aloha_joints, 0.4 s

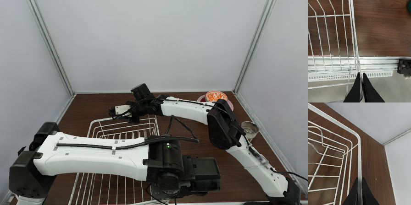R joints 52 147 130 -19 -19 -53, 379 171 121, 22 80 -56, 84 14 53, 7. L joints -92 123 117 -78 -17 -94, 38 -40 155, 28 -12 -95, 4 -99 13, 5. Camera -170 11 657, 77 0 -63, -1 -100 -1
[-1.598, 2.140, 2.038, -1.358, -0.296, -1.640, 0.06, 0.906, 2.568, 2.273, -0.329, -0.337, -0.921, 0.08]

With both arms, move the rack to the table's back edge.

[-1.595, 2.140, 2.087, -1.424, -0.316, -1.668, 0.00, 0.894, 2.513, 2.237, -0.295, -0.326, -0.920, 0.00]
